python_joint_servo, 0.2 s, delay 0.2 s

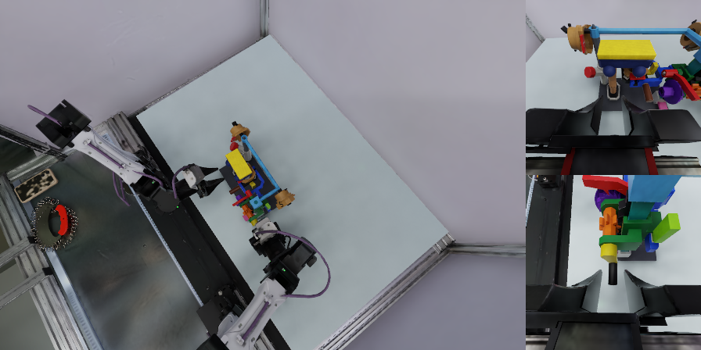R joints 10 81 41 -29 -59 -65, 233 -132 93, 2 87 -50, 100 -3 -1, 45. L joints -73 72 22 23 -69 -24, 221 103 136, 99 -4 -15, -4 -100 -1, 36. Camera 217 -169 955, 15 21 -97, 81 -59 0
right.servo_j([0.173, 1.420, 0.724, -0.505, -1.026, -1.136])
right.gripper.move(0.045)
left.servo_j([-1.281, 1.257, 0.377, 0.410, -1.206, -0.424])
left.gripper.move(0.036)

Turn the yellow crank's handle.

right.servo_j([0.150, 1.398, 0.744, -0.594, -1.030, -1.186])
right.gripper.move(0.046)
